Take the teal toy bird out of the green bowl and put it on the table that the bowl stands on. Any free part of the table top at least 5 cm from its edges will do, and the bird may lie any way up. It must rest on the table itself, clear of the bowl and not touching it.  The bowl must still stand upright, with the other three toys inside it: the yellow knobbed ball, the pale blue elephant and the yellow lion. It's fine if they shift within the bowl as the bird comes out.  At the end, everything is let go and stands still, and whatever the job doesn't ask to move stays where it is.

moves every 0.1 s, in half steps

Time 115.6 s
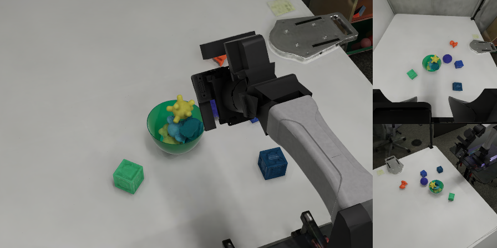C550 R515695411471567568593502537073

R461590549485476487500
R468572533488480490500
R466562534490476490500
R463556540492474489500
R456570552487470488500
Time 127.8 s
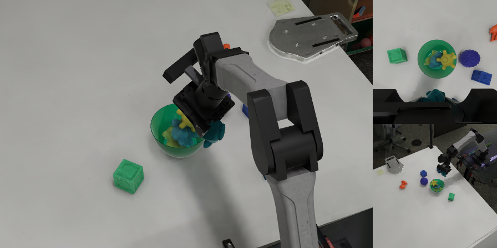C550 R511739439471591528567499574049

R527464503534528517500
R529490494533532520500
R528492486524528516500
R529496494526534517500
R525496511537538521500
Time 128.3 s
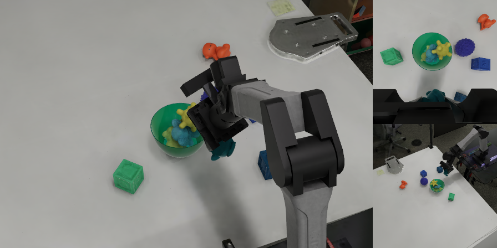C550 R517744431471586542580498560049

R519488510532530518500
R519502510528532517500
R515508523532534518500
R514510518530530516500
R517524511526532515500
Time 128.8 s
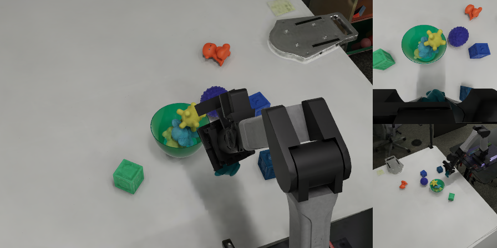C550 R521755426474580554590499544049

R513526522528532517500
R511522524525528513500
R511542514519526512500
R510554510515524511500
R508554509512520510500
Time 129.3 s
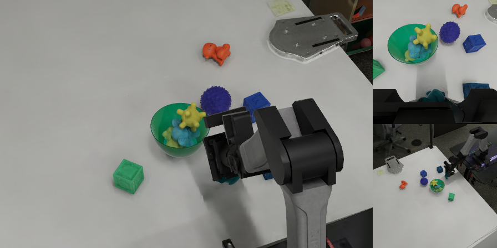C550 R522765426478573564595502530049

R508548509509514506500
R504530511511508504500
R504528509509506502500
R507532496
R511538483496504499500
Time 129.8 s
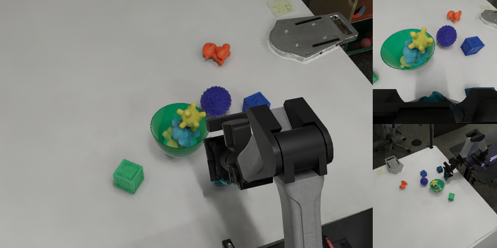C550 R521768431478566572596503527049

R513540473489502496500
R514540467487502495500
R515540464485502495526
R515540462483502495526
R515540462483502495517
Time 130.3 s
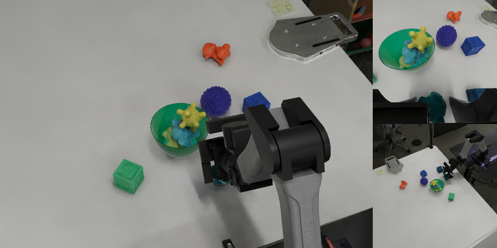C550 R521770431478566572596503526075

R514528467485502495500
R510516478491502496500
R506506489
R501462504502500502500
R497422513507500503500
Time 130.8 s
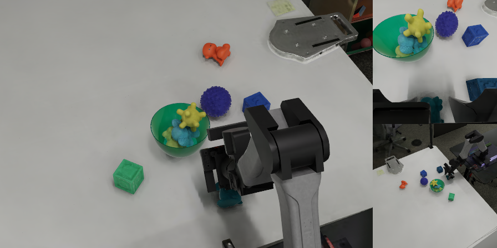C550 R523773426481571567597502525074

R497382515509500504500
R496350519513500503500
R498344511511500504500
R501354496
R502364489
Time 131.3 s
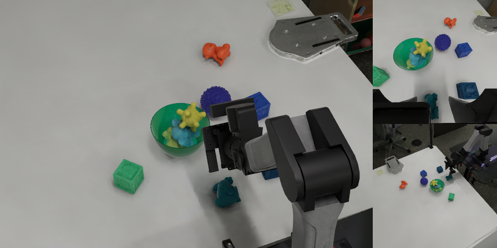C550 R523750426480569570597502526074

R502364491
R500398498
R498432502
R498464502
R499474504
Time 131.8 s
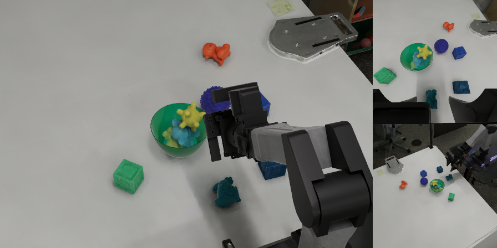C550 R524739423481571568597502525074

R497466513507500503500
R496464519509500504500
R494462522511500504500
R494464520511500504500
R497474513509500502500
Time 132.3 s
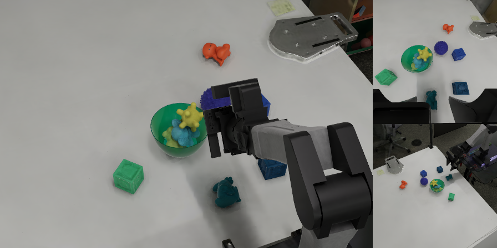C550 R523736425480569570597502525074

R497486507
R498498502
hold
hold
hold
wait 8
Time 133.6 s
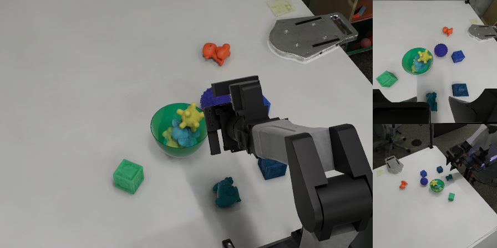C550 R523735425480568571597502525074

hold
hold
hold
hold
hold
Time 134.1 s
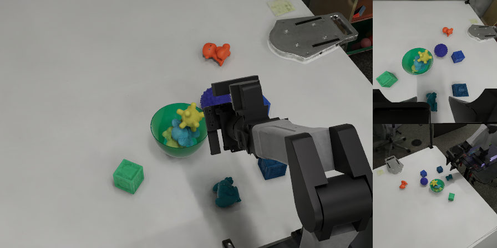C550 R523735425480568571597502525074

done
